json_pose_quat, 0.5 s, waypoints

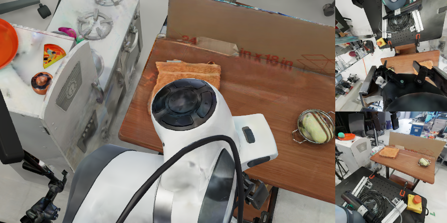R 287 5 323, 8 -23 -97, 22 95 -21, 89. Camera 61 30 1044, 41 15 -90, 35 -94 0
{"arm": {"position": [0.287, 0.005, 0.323], "rotation": [0.051, 0.108, 0.987, -0.111], "gripper": 0.089}}

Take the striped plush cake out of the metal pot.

{"arm": {"position": [0.341, -0.025, 0.294], "rotation": [0.044, 0.024, 0.994, -0.095], "gripper": 0.068}}
